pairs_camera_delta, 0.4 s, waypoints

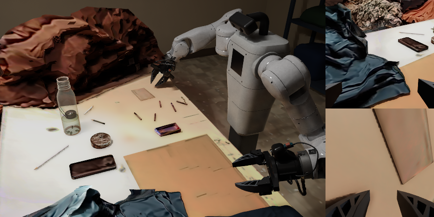R -48 -145 1672, -56 73 39, -82 -43 -38, 29. L 213 186 845, -96 19 23, 11 -49 87, 90. Camera 789, 0 -85 -52

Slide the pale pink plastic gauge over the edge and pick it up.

R: position x=-100 y=+30 z=-58 rotation rx=+2.8 ry=-9.2 rz=-17.5 grip=+1
